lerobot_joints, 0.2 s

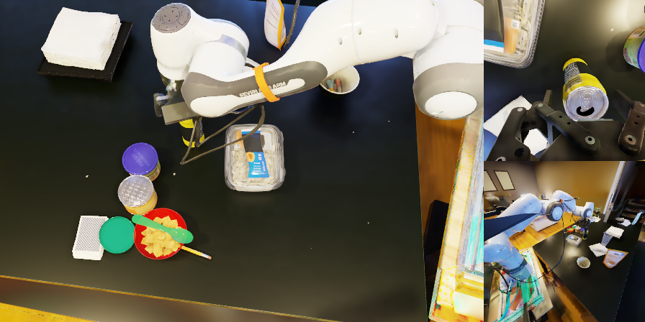R joints 9 63 -2 -54 -2 118 63, 785 101 120, 3 -5 -100, 80 60 -1, 88. Camera 463 601 1011, 16 -43 -89, -93 -36 1
{"j1.pos": 9.2, "j2.pos": 62.7, "j3.pos": -1.8, "j4.pos": -54.3, "j5.pos": -2.0, "j6.pos": 118.3, "j7.pos": 62.6, "grip.pos": 100}

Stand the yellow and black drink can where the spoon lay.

{"j1.pos": 9.2, "j2.pos": 62.6, "j3.pos": -1.7, "j4.pos": -54.4, "j5.pos": -2.0, "j6.pos": 118.3, "j7.pos": 62.4, "grip.pos": 97}
